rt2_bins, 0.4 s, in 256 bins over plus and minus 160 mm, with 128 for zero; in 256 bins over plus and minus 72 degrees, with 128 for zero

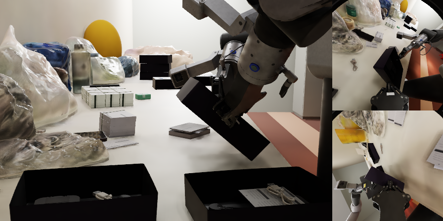R 264 -52 85, 41 75 -51, -43 -34 -84, 0. L 280 88 95, -1 -74 -67, -87 -32 37, 0. Camera 497 713 228, -17 -97 -18, -99 17 0

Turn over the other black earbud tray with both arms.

0 126 141 107 121 143 121 255 122 139 106 140 142 129 255
